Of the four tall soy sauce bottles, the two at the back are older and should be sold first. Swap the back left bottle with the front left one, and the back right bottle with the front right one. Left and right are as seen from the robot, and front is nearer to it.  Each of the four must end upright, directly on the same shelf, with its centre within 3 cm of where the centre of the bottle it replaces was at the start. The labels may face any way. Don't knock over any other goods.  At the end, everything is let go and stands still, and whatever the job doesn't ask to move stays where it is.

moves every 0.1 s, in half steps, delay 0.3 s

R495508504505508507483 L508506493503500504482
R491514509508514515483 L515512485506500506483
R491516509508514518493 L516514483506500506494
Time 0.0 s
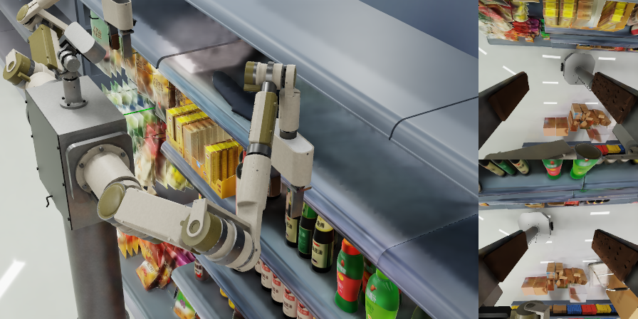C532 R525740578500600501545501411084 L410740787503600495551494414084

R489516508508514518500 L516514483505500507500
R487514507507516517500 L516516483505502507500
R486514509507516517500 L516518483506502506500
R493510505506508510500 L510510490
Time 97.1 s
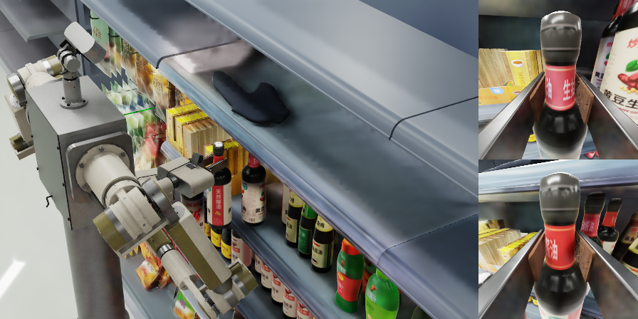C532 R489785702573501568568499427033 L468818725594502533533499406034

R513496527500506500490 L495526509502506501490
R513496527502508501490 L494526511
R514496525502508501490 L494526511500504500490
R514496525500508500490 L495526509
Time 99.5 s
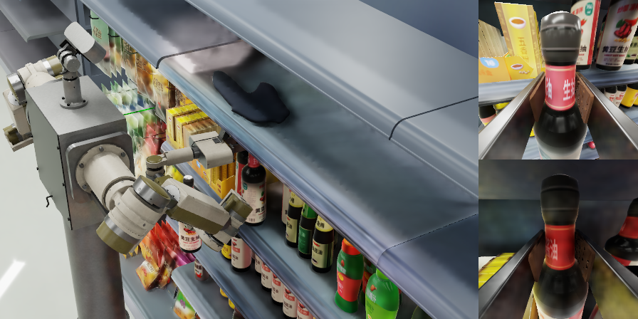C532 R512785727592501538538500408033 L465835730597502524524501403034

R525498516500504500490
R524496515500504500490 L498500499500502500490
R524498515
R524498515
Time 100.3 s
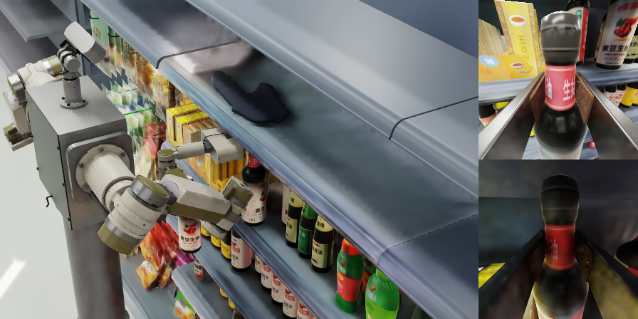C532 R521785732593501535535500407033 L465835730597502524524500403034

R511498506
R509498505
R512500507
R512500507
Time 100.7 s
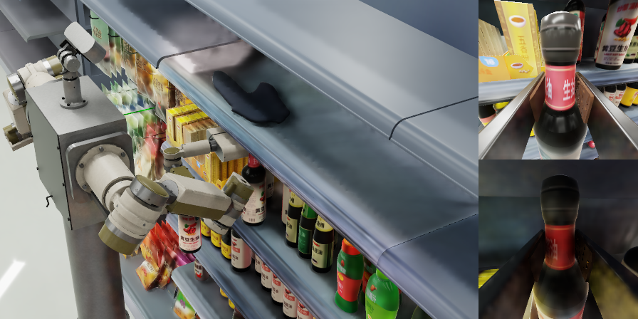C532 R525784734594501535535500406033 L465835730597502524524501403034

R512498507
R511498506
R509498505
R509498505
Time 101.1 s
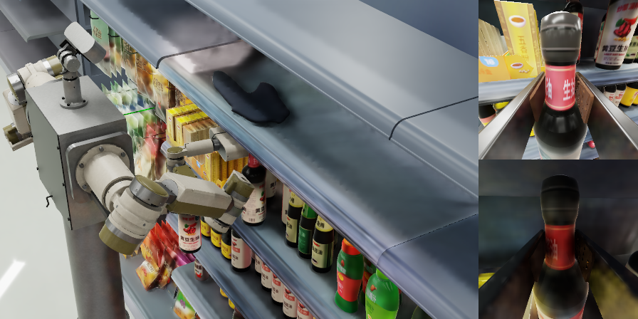C532 R527785735594501535535500406033 L465835730597502524524501403034

R509498505
R507500504
R505500503
R505500503
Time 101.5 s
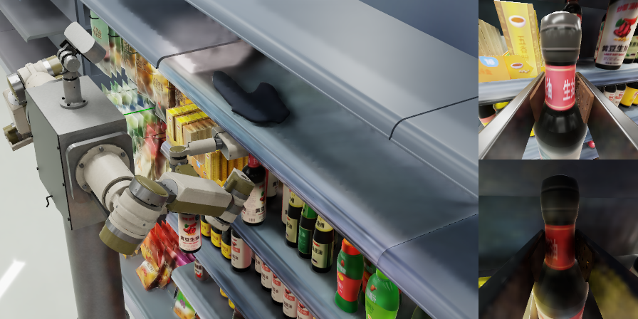C532 R529784736594501535535500406033 L465835730597502524524501403034

R505498503500498500490
R505498503
R506498501
R504502502
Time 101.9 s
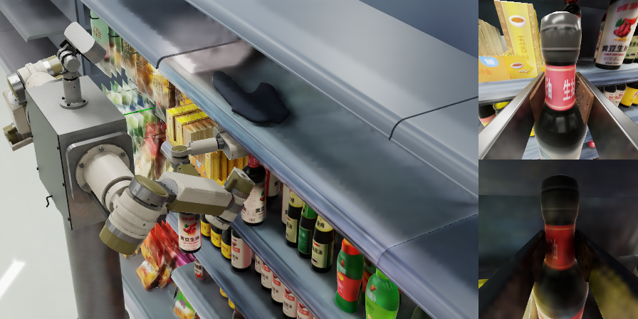C532 R530784737593501536536500407033 L465835730597502524524501403034

R502504501
R501504498
R500504500
R500506500
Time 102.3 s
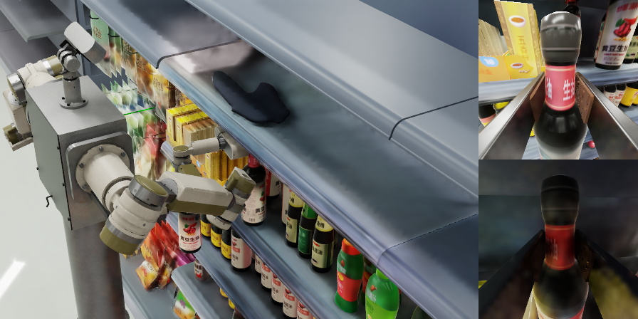C532 R531785737593501536536500407033 L465835730597502524524501403034

R500506500
R500506500
R500506500
R501504498
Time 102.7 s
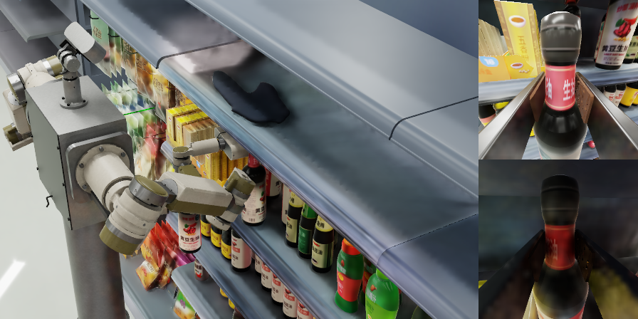C532 R530785737593500536536500407033 L465835730597502524524501403034

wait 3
R502502501500500500536
R502502501500500500536
R500502500500500500526
hold
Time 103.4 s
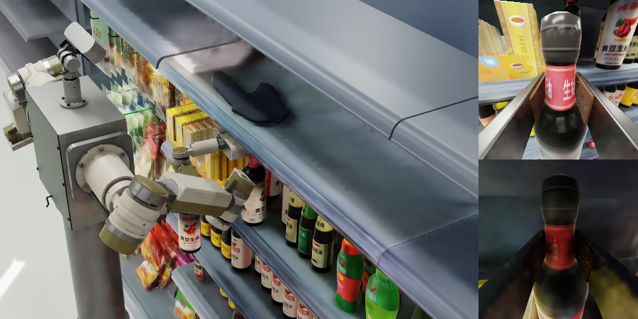C532 R530785737593500537537500407042 L465835730597502524524501403034

hold
hold
hold
R488500496 L500502500
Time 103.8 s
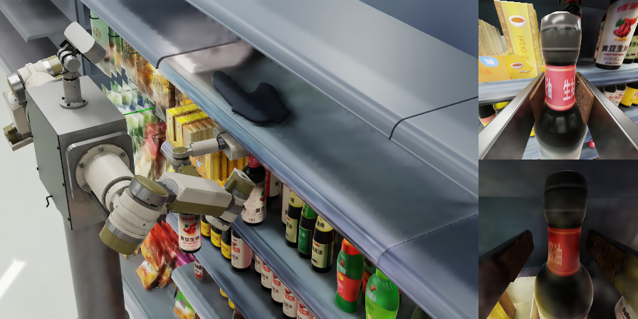C532 R530784737593500537537500407068 L465835730597502524524501403034

R478502490
R474504488
R474506488
R474504488
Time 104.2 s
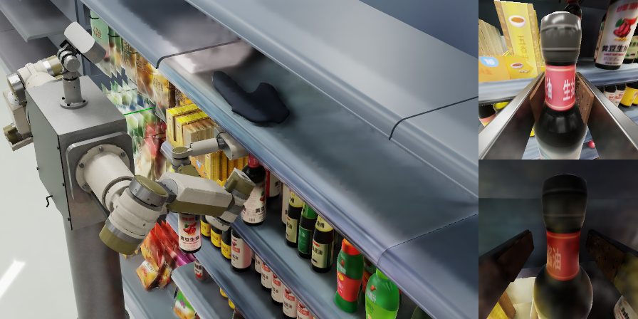C532 R528784737593499536536501407068 L465835730597502524524501403034

R474504488
R473504487
R474502486
R482502490
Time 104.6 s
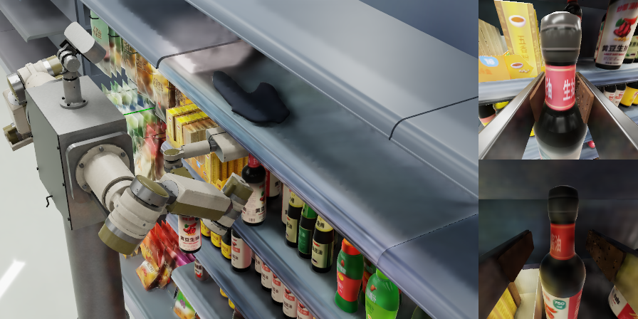C532 R523784734593499537537501407068 L465835730597502524524501403034

R482502490
R478502486
R477502483
R477502483
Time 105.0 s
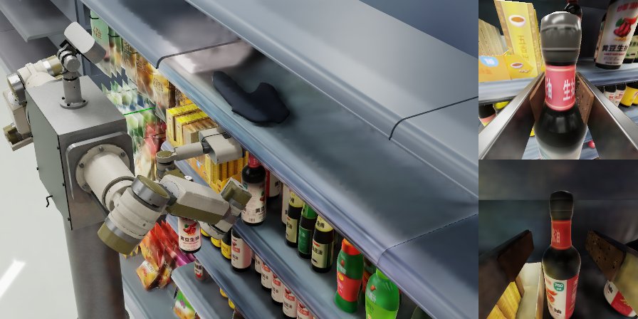C532 R518784732593499537537501407068 L465835730597502524524501403034

R477502483
R477502483
R478502481
R478502481
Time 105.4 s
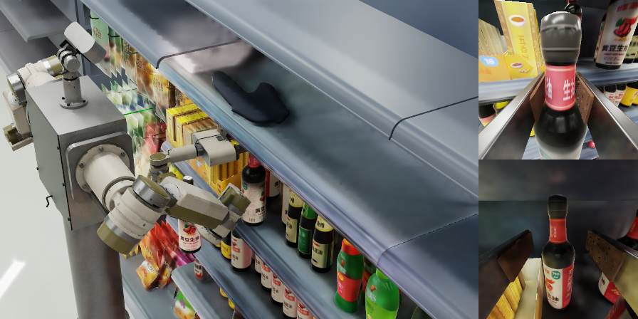C532 R513784729593499537537501407068 L465835730597502524524501403034

R478502481
R478502481500498500500
R479502480
R482502479
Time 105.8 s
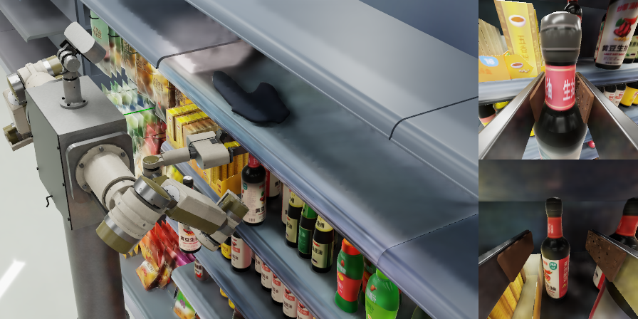C532 R508784725593499537537501407068 L465835730597502524524501403034

R481502481500498500500
R479502480
R480502478
R483502477499498502500
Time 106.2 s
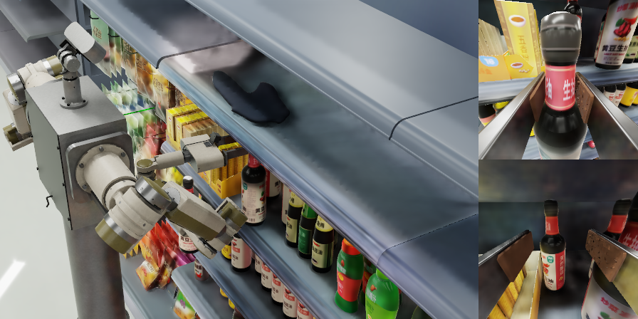C532 R504784721592499538538501408068 L465835730597502524524501403034

R485502478
R486502476500496500500
R486502476
R486504475500496500500
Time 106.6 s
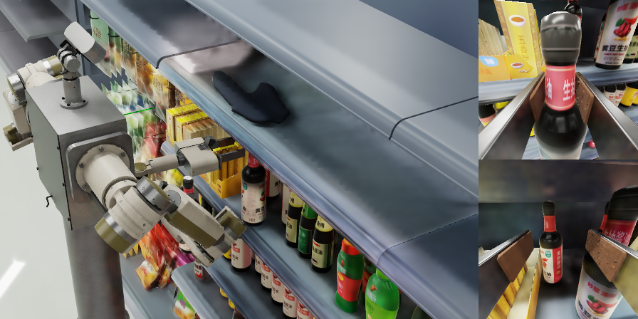C532 R500785716592499539539501408068 L465835730597502524524501403034

R486502475
R490502472500496500500
R489502474
R493504483499498502500
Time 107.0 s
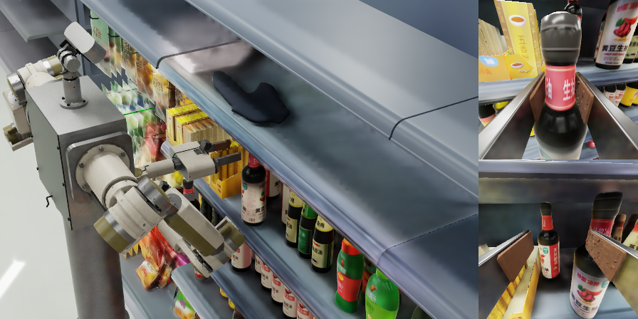C532 R497785711591499542542501409068 L465835730597502524524501403034

R493502483499496502500
R494500477500494500500
R495504475
R498508474500494500500
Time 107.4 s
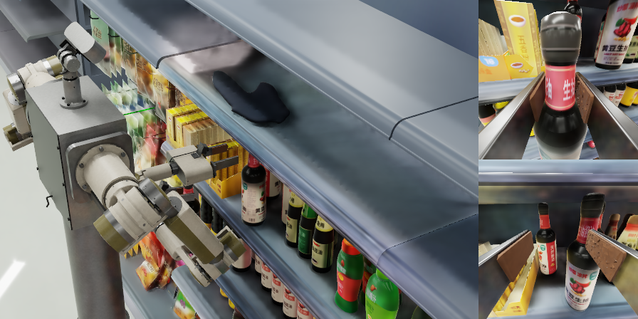C532 R496785707590499544544501410068 L465835730597502524524501403034

R498510474500490500500
R503512474498490499500
R503512474498492499500
R504512472500494500500
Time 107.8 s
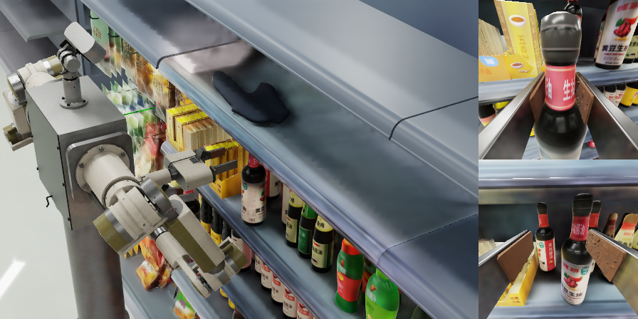C532 R495785701587499549549501413068 L465835730597502524524501403034

R504514472500494500500
R504514475500494500500
R505514473500494500500
R504514472 L500496500
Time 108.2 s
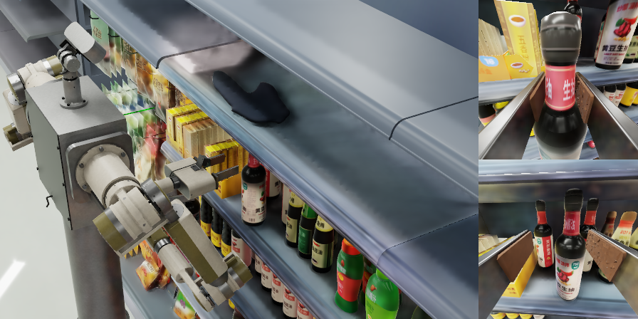C532 R495788696584499554554500416068 L465835730597502524524501403034

R505514473 L501494498
R504514475 L501492498
R505514473 L501492498500498500490
R505516473499498502500 L502492496
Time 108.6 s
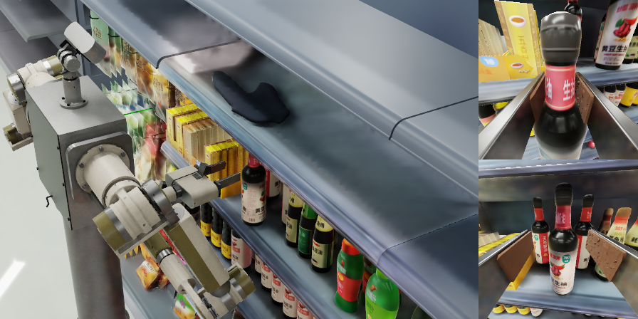C532 R496790691583499556556500417068 L465835730597501524524500403034

R501510485 L501496498
R500504491 L502488496500496500490
R502504492 L504478493
R503506490 L506472489498496499490
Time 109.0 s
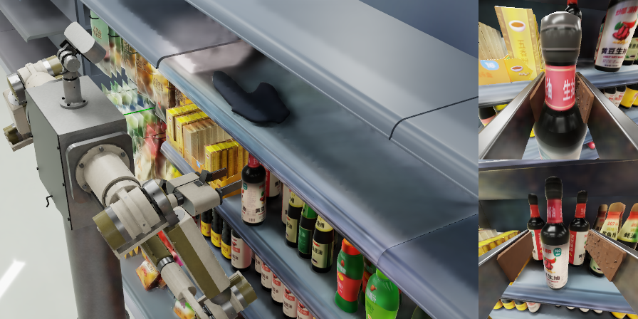C532 R497793686582500557557500418068 L465833729597501524524500403034

R503506490 L505472491498494499490
R501506489500502500500 L503472490500494500490
R500504491 L503474490
R501504494 L506474489500496500490
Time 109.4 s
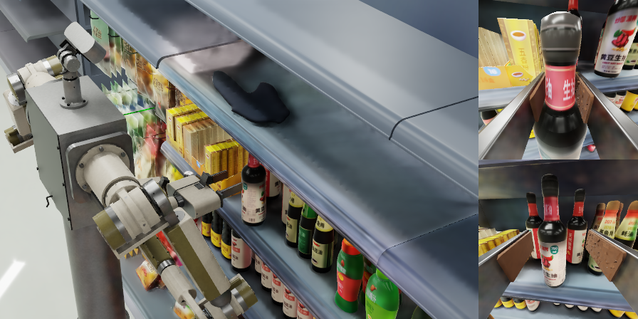C532 R497794685582500557557501418068 L466828728596501528528500404034

R501504494 L505472491500494500490
R502504492 L506472489498494499490
R502504492 L506472489
R501504494 L504472488500496500490
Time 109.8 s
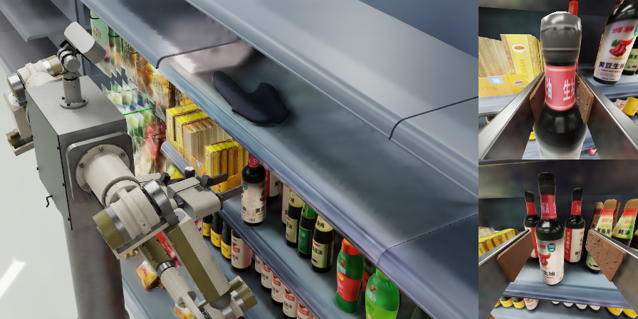C532 R497794683583499556556501417068 L467822726595501532532500405034

R500504496 L503482495
R500504496 L504482493500496500490
R501502494500502500500 L504476493
R502504492 L506472489498496499490
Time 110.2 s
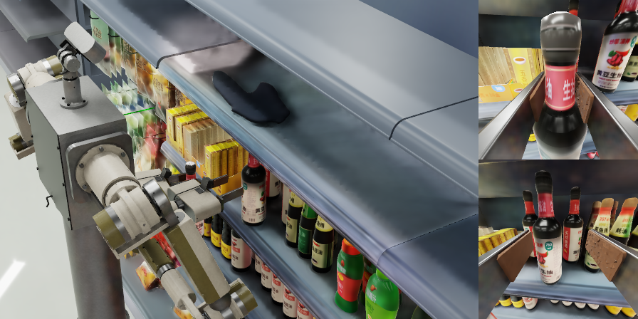C532 R498795682583499556556500417068 L468818725594501535535501406034

R501504494 L505472491498494499490
R501504494 L504472488500494500490
R501504494 L506472489
R503502495 L505480491500498500490
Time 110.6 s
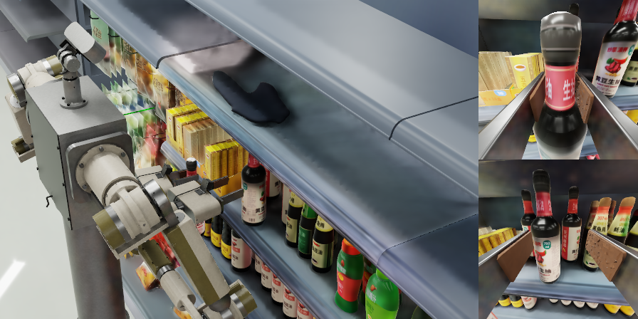C532 R498796681583499556556500417068 L468813723592502538538500408034

R503502495 L504480493500496500490
R501504494 L505476491500496500490
R501504494500502500500 L506472489498496499490
R501504494 L506472489498494499490
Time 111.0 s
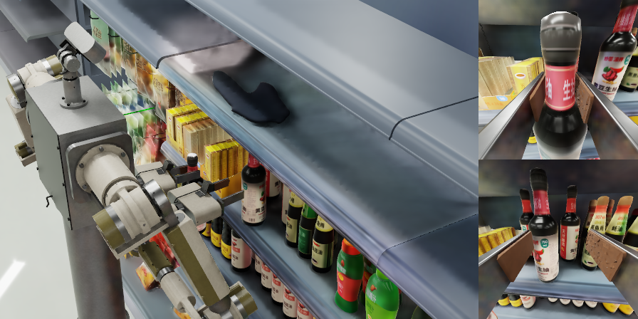C532 R498796679583499556556500417068 L469808722591502541541501409034

R501504494 L507472490
R501504494 L507472490500496500490
R500504496 L504480493
R501504494 L505480491500498500490
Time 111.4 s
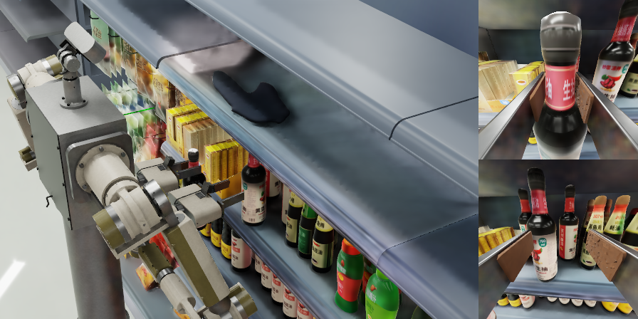C532 R498797678584499555555501416068 L470802720590502544544499410034

R502504492500502500500 L508476493500496500490
R502504492 L509472491500494500490
R501504494 L510472490
R501504494 L510474490498496499490
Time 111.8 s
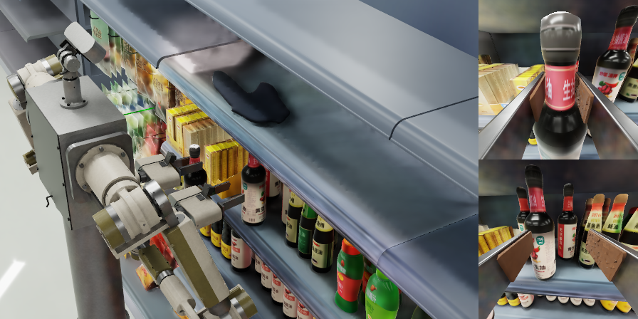C532 R499798677584499555555500416068 L472798719588502547547501412034

R502504492 L509474491
R501504494500502500500 L509478491500498500490
R502506492 L512480495500496500490
R502506488 L517478493
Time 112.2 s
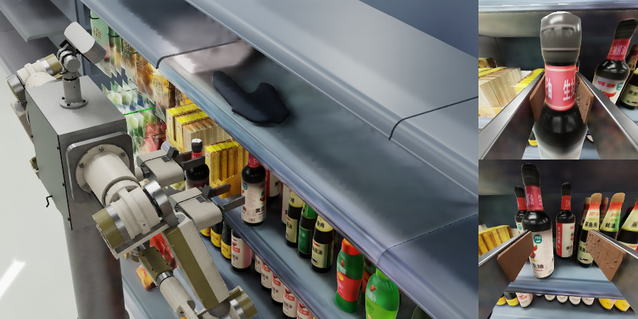C532 R499799675584499554554500416068 L473792717587502550550500413034

R503506486500502500500 L519476494501496498490
R503508486 L518478496
R502508488500504500500 L519478494500498500490
R503508486 L524486497
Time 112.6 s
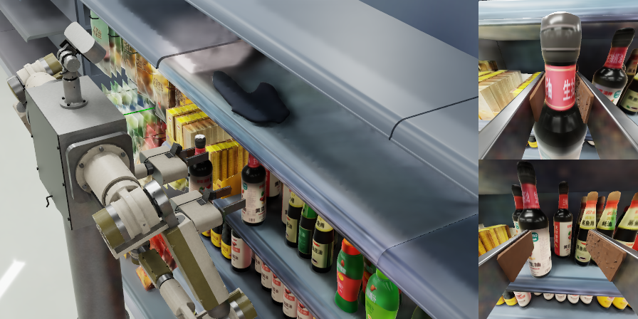C532 R500800673585499553553500415068 L476788716585502553553500415033

R502508488 L528494499
R503508486 L529498502
R503508486500504500500 L529498502
R503508486 L529498502
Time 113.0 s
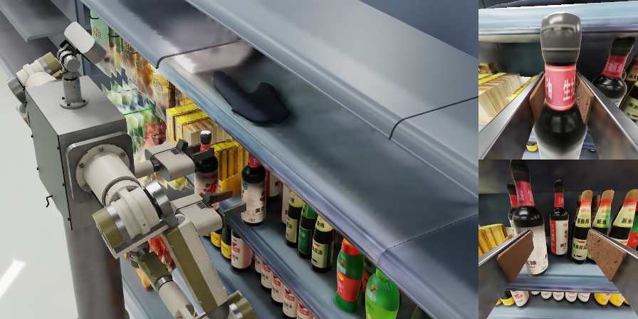C532 R500801670586499551551500414068 L481786716584502554554501416033

R503506490 L529498505
R502504492 L528498506
R501504494 L528498506
R501504494 L529496505
